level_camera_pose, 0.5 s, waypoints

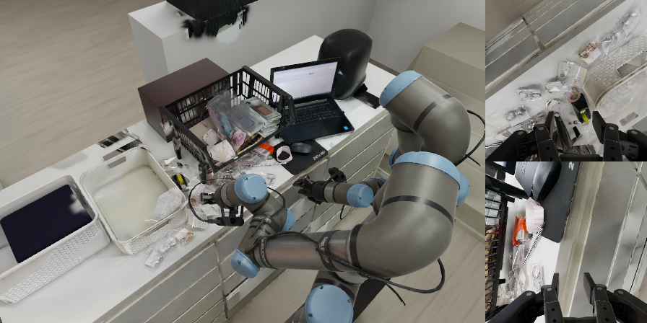R 220 1081 798, -51 63 58, 55 76 -34, 39. L -105 944 637, -43 82 39, -90 -38 -21, 58. Camera 1538, 0 76 65, 100 0 0
R555770450449563558555576466039 L474736409457582539410462479058

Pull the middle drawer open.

R540793446447557562538582457038 L469751422441571537442494419058
